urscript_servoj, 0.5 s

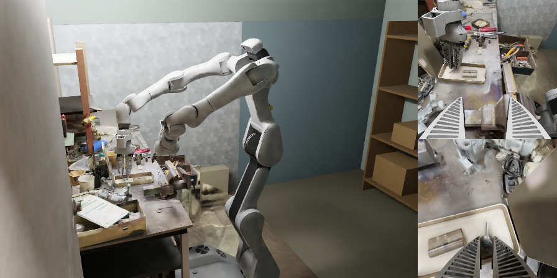R joints 6 -11 -96 -34 34 -31 56, 524 -61 29, 10 30 -95, 95 -31 0, 19. L joints -45 58 146 -85 -64 -12 -57, 380 163 193, 1 -70 -72, -100 -1 0, 75. Base. Camera 737 1709 863, -33 -88 -34, -94 35 0
servoj([0.0993, -0.1978, -1.6842, -0.5970, 0.5997, -0.5421, 0.9809]) # right
rq_move(215) # right
servoj([-0.7796, 1.0107, 2.5449, -1.4811, -1.1151, -0.2023, -0.9862]) # left
rq_move(95) # left
set_base([0.000, 0.000, 0.0000])

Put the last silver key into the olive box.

servoj([0.0718, -0.2318, -1.6128, -0.6556, 0.5359, -0.5602, 0.9735]) # right
rq_move(183) # right
rq_move(94) # left
set_base([0.000, 0.000, 0.0006])
